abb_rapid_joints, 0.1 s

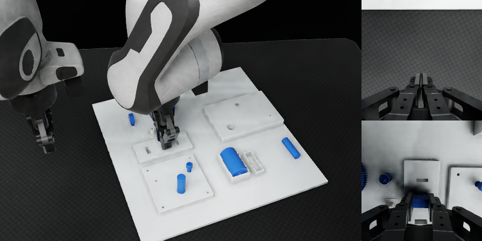R joints 20 26 7 -127 -9 150 61, 477 -2 38, -3 -4 -100, -95 -32 4, 20. L joints 9 -1 -15 -154 -1 153 21, 409 208 109, 0 0 -100, -95 -31 0, 1. Camera -119 -2 700, 70 -4 -72, -5 -100 0
T_ROB_R: MoveAbsJ [20.4,26.3,7.0,-126.9,-9.2,150.4,61.0], vmax, fine, tool0;
T_ROB_R: g_MoveTo 19.6;
T_ROB_L: MoveAbsJ [8.6,-0.8,-14.6,-154.3,-0.7,153.5,21.4], vmax, fine, tool0;
T_ROB_L: g_MoveTo 1.3;

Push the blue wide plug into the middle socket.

T_ROB_R: MoveAbsJ [17.7,25.7,8.8,-129.6,-7.5,155.2,58.7], vmax, fine, tool0;
T_ROB_R: g_MoveTo 0.2;
T_ROB_L: g_MoveTo 0.0;
